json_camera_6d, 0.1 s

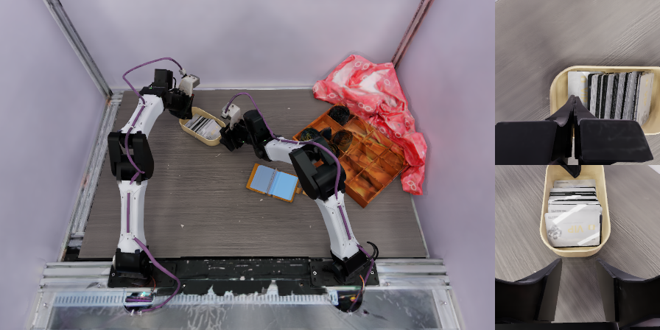R -80 -108 1118, -75 -26 61, 57 -72 40, 50. L -223 -194 1168, 43 -4 90, 81 45 -36, 0. Camera 966, -2 -49 -87
{"right": {"position": [-0.080, -0.108, 1.118], "rotation": [-0.336, -0.644, -0.688, 0.567, -0.721, 0.398], "gripper": 0.050}, "left": {"position": [-0.223, -0.194, 1.168], "rotation": [0.392, -0.891, -0.228, 0.815, 0.451, -0.364], "gripper": 0.000}}

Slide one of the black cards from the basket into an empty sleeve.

{"right": {"position": [-0.086, -0.108, 1.120], "rotation": [-0.339, -0.647, -0.683, 0.566, -0.720, 0.401], "gripper": 0.050}, "left": {"position": [-0.218, -0.185, 1.171], "rotation": [0.393, -0.893, -0.218, 0.815, 0.448, -0.367], "gripper": 0.000}}
